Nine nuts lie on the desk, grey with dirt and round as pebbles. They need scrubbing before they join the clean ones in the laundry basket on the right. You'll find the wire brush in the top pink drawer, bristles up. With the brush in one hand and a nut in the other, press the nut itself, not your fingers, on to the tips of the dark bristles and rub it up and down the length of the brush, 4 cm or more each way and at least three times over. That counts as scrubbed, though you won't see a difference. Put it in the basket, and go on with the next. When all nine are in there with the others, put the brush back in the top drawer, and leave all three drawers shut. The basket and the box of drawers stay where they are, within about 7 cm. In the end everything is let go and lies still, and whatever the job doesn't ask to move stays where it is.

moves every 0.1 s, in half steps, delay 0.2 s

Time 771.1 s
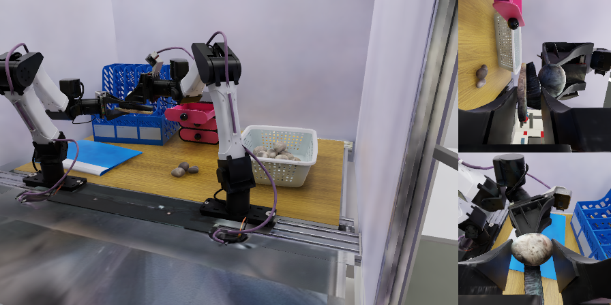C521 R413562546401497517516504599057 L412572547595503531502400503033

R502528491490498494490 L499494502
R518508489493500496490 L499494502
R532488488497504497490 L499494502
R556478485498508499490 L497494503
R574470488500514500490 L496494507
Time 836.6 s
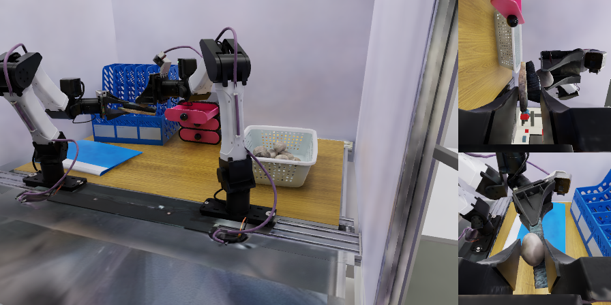C521 R424563542403503523523507597033 L412572547595503530503400501032

R476534509491494495490
R450528509494488498490
R443526514495488496490
R444530509495488496490
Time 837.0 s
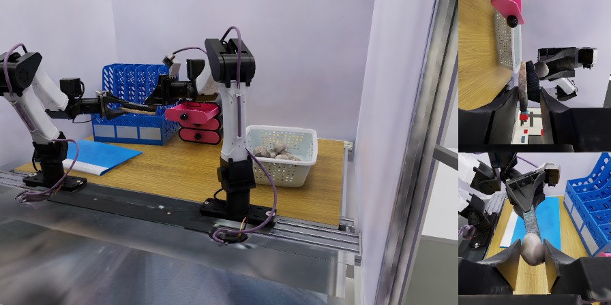C521 R429564542404504527527509596033 L412572547595503530503400502031

R447530509495488496490
R448530511497488497490
R450530512497490497490
R451530510497490497490
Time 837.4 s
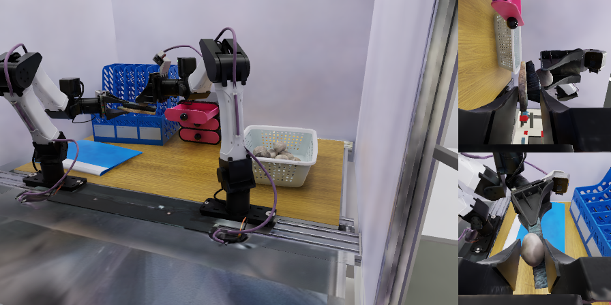C521 R420562543402503521521508597033 L412572547595503531502400502031

R451530510497490497490
R474534512495494496490
R498540511494500495490
R506540511493502496490
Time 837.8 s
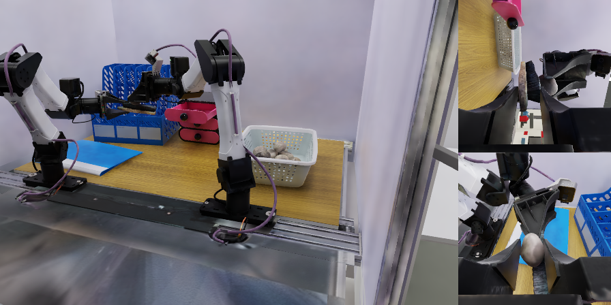C521 R414561543401502516516506598033 L412572547595503531503400502031

R508542509493500496490
R505542507494500495490
R503540505494500495490
R503542505493500496490
R503540505494500495490
R503540505494500495490
R503540505493500496490
R503538505491500495490
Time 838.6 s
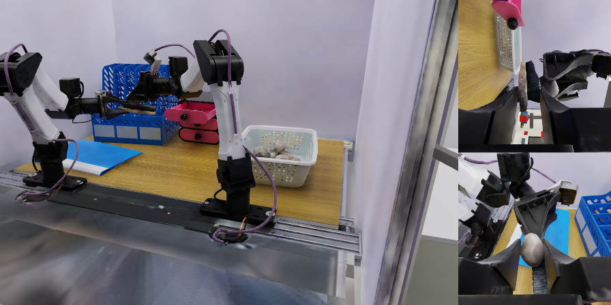C521 R413561543401502516516506599033 L412572547595503531503400502031

R503538505491500495490
R502534504490502494490
R503532503490502494490 L500496494
R502530501490502494490 L500496494
